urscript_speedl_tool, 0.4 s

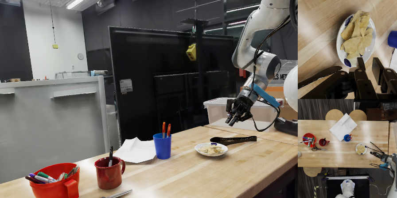R 344 219 851, -64 76 -14, -76 -65 -6, 18. Camera 350, -1 11 99, 100 7 0

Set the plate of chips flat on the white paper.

speedl(in_tool([0.019, -0.090, 0.089, -0.17, -0.05, -0.02]), a=5)
rq_move(201)
